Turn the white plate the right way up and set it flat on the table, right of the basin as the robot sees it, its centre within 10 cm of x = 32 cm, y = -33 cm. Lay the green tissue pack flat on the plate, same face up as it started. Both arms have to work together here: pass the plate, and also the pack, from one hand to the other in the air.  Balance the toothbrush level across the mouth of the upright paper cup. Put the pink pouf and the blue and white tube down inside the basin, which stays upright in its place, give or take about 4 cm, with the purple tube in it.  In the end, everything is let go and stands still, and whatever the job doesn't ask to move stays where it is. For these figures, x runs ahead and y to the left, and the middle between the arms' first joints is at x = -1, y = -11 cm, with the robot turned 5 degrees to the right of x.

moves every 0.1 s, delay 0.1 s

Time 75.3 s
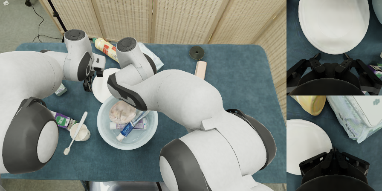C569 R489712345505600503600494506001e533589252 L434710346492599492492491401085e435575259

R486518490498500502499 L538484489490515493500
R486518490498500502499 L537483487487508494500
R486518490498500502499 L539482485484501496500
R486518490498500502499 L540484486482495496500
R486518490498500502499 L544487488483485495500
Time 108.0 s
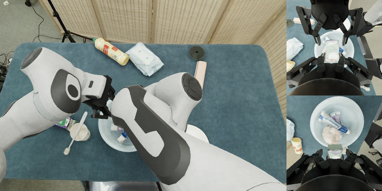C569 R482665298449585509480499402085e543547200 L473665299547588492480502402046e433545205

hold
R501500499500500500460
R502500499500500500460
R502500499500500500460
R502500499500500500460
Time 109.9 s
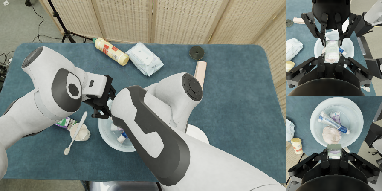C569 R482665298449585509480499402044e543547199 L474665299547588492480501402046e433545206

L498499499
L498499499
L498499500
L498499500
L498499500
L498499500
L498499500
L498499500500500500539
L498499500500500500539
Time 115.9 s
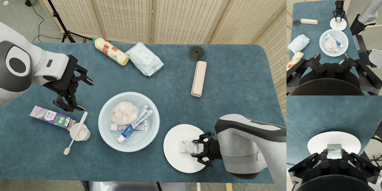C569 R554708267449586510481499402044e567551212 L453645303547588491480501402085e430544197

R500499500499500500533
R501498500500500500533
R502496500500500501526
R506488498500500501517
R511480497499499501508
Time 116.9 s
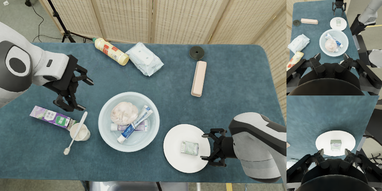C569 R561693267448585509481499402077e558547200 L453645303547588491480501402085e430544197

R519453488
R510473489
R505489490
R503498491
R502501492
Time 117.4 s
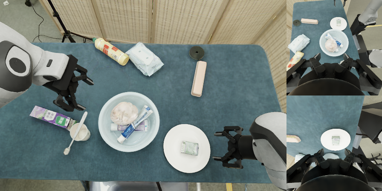C569 R566679266450586511480501402077e547545187 L453645303547588491480501402085e430544197

R503501493
R503501494
R503500496
R502500498
hold
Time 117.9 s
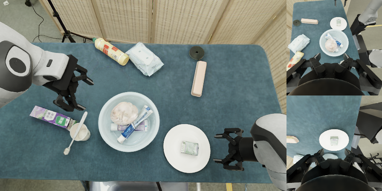C569 R567679264449586509481499402077e546545187 L453645303547588491480501402085e430544197

hold
hold
R500500502
R500500502
R500500502
R500500502
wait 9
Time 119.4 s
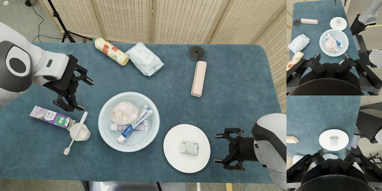C569 R567679264449585509481498402077e547545187 L453645303547588491480501402085e430544197

hold
hold
hold
hold
hold
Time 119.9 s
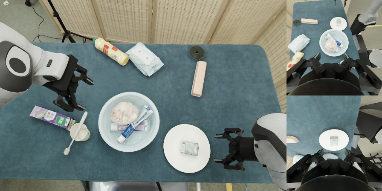C569 R567679264449585509481498402077e547545187 L453645303547588491480501402085e430544197

done
